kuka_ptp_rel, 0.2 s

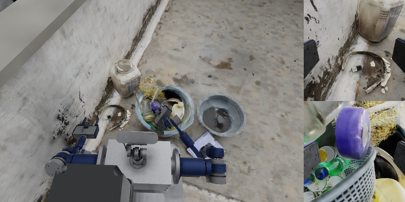R joints -73 82 51 -102 -6 66 -16, 526 -112 291, 74 18 -65, 62 -56 55, 86. L joints -43 -90 109 -145 31 34 -21, 384 394 367, 93 0 -38, 1 -100 3, 86. Camera -182 -49 1554, 53 0 -85, 3 -100 2

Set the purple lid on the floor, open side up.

R: PTP_REL {A1 0.79, A2 0.92, A3 0.12, A4 3.89, A5 -0.08, A6 -2.66, A7 -0.04}
